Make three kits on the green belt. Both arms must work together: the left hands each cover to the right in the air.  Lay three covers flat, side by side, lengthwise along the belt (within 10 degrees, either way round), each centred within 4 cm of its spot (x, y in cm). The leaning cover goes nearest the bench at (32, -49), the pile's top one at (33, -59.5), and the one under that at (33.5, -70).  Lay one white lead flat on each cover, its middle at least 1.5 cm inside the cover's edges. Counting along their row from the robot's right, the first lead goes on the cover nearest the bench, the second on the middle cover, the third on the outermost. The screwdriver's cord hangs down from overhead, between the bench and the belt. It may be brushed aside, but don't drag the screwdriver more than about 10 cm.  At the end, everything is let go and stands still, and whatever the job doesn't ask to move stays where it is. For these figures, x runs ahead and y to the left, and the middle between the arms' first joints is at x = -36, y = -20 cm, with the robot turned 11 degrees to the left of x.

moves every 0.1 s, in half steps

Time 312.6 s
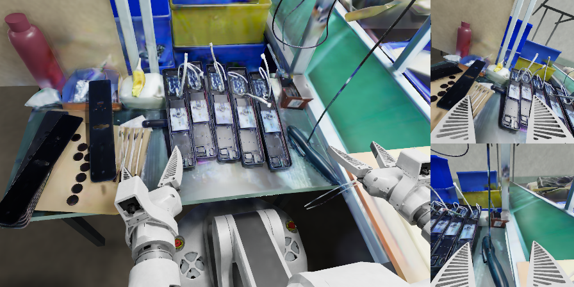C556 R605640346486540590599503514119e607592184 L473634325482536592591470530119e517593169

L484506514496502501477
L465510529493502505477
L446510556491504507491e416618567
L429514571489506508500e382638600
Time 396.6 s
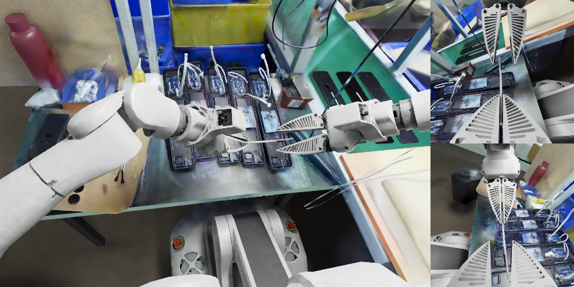C556 R550630340430568521494465593040e673594272 L530636342565569533507537407003e426570245

R504494513e497498518 L502496502e502524498
R503500505e494512501 L504498499
hold
hold
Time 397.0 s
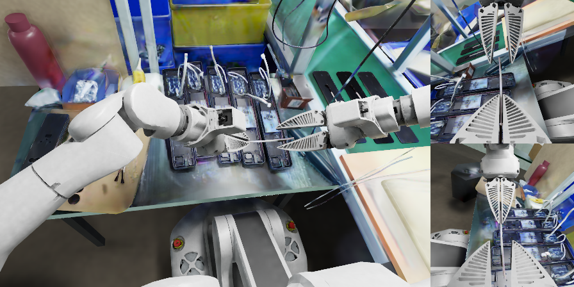C556 R551629341431569522493463593040e673594275 L530636342565568533507538408003e426573245

hold
hold
hold
hold
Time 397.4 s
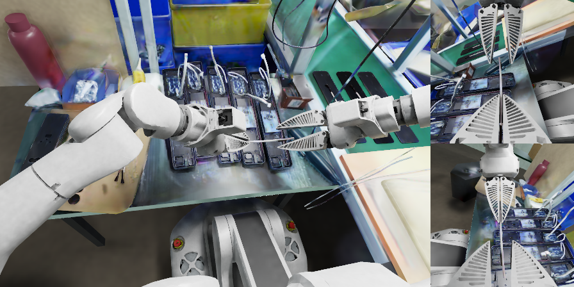C556 R551629342431569522493463593040e673594275 L530636342565568533507538408003e426573245

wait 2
R489518504
R476534508
R473530516
R473524518e481530519
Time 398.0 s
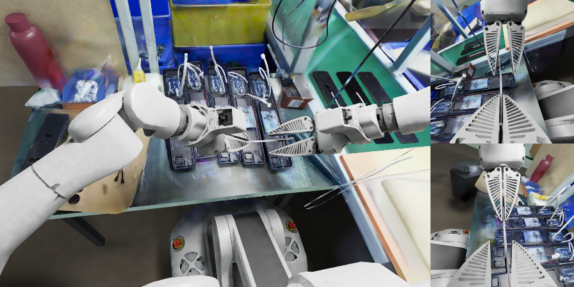C556 R548636342432570521493465593040e673593277 L530636342565568533507538408003e426573245

R483508515504500503460e482532509
R492490511502502502460
R499494506502500500481
hold
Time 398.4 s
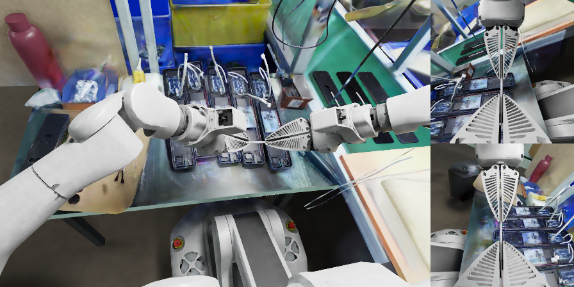C556 R546637344431569522493463593004e670597279 L530636342565568533507538408003e426573245

hold
hold
hold
hold
hold
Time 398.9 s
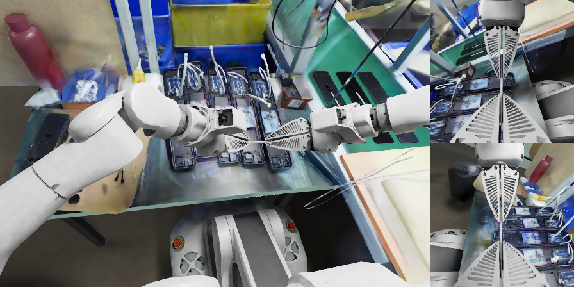C556 R546637344431569522493463593004e670597279 L530636342565568533507538408003e426573245

hold
L500502500500500500528
L500502500500500500528
L500500500500500500519
hold
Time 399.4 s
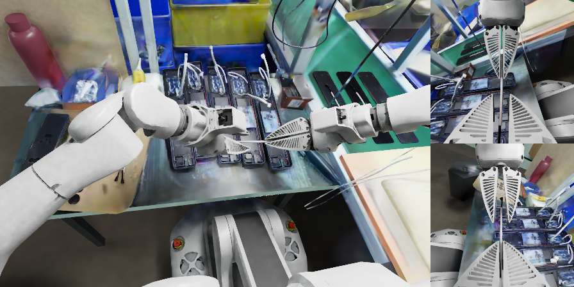C556 R545637344431569522493463593004e671597278 L530636342565568533507538408030e426573244

hold
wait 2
R522490489497506504497 L493482493
R542478481497512508497 L485462483
R564484442490518514497 L462468471494490497500e504516442
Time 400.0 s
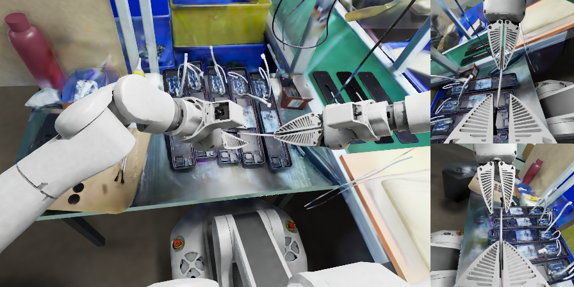C556 R552631345430566528500461592004e671598267 L526629343564568536509540409030e426571240

R582478430489524518497 L443480466489478494500e509546420
R600478421487530520497e458548272 L433504465484470489500
R604476424486532522496 L426510470484468487500
R606470434492532523497 L423508473486466488500
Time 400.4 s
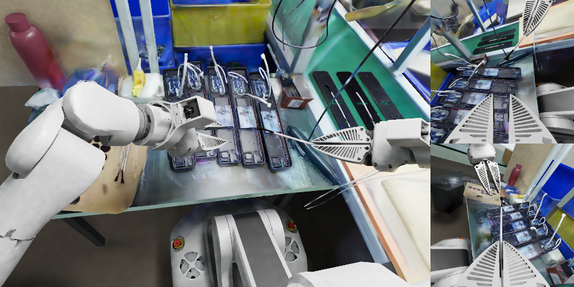C556 R572623332428558539523466591004e663605228 L511625339559567545530533411030e429580224

R608468445494532521496 L423504475486466488500
R615468454497534520497e398450333 L427502478488468488500
R616466462497534520497e407432363 L428500482489470490500e520504440
R624474472497534520496 L446500485491476492500e511492455
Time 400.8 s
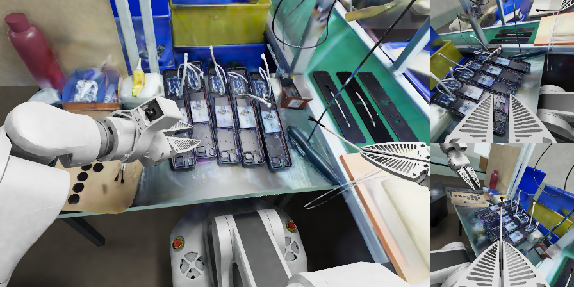C556 R596615324432549554547472584004e644597197 L495624336553566553551525418030e433584212

R629474483497534518497 L464506486491484492500
R630476501499534516497e475452457 L483504491495492495500
R628482513499532516496e503450472 L499500494
R627492527496530512496 L505498495
